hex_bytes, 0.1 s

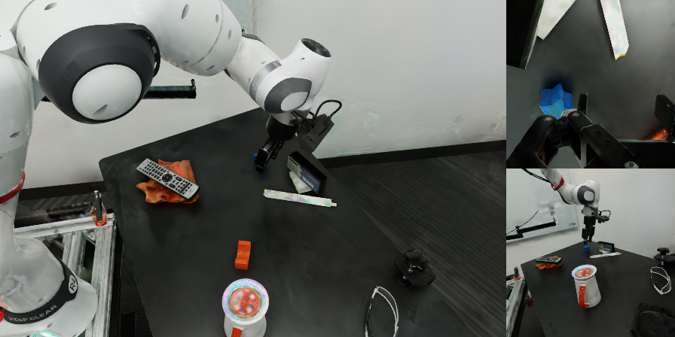R 35 688 649, -26 96 -1, -49 -15 -86, 68. Camera 784, 0 74 67, 100 0 0

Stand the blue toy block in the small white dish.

7B375C8318557F47BD390
